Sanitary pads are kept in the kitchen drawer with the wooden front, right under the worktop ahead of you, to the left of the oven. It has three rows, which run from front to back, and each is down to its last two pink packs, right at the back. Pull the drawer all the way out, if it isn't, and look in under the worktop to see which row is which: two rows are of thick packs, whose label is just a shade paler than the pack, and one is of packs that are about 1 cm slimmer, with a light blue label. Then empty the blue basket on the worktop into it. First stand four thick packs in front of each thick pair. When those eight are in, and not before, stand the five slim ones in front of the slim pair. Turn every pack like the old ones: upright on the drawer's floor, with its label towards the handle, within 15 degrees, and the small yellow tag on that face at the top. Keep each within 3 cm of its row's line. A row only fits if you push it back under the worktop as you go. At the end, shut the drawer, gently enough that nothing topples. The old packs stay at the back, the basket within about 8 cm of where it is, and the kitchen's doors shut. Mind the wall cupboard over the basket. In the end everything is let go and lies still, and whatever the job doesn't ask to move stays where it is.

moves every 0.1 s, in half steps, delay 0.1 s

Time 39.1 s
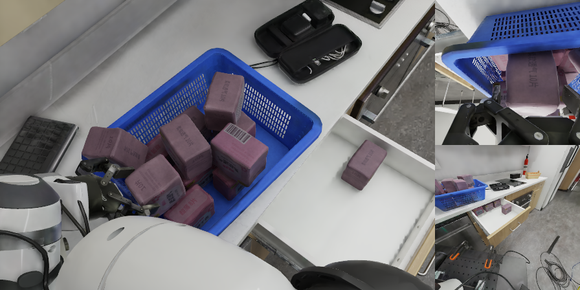C560 R459665324559569541442501581081e517575243

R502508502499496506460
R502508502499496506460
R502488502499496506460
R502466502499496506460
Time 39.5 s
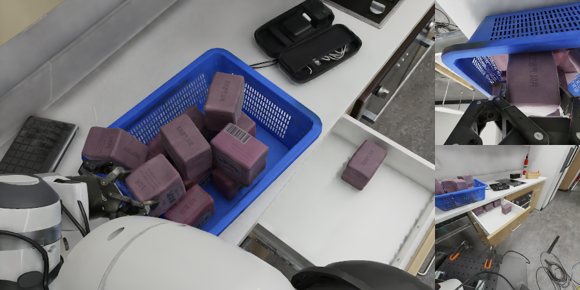C560 R459665324559569541442501581066e517575242

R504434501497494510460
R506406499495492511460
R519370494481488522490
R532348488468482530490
